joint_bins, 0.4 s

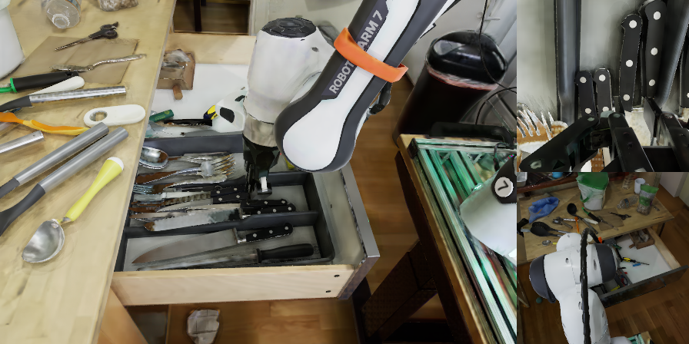R joints 1 22 -5 -143 21 170 -36, 479 -57 89, 9 2 -100, -19 98 1, 26. Camera 496 359 630, -4 -66 -75, -100 -1 6

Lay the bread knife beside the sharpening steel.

130 128 127 128 130 128 126 76
